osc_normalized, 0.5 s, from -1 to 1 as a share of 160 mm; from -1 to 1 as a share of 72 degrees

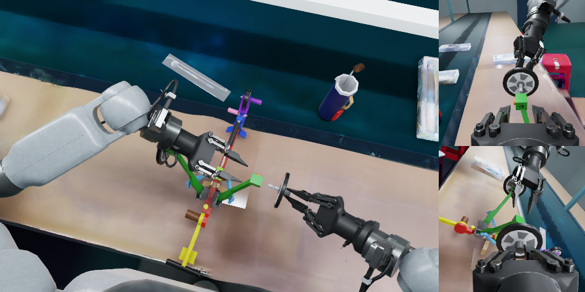R 313 -144 226, 36 82 -45, 86 -10 49, 17. L 332 -28 240, -12 -89 -44, -99 13 1, 39. Camera 136 -28 1060, 28 7 -96, 24 -97 0

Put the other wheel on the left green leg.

[0.012, 0.052, -0.004, 0.000, 0.000, 0.000, 0.97, -0.013, -0.140, -0.074, 0.000, 0.004, 0.008, 0.13]
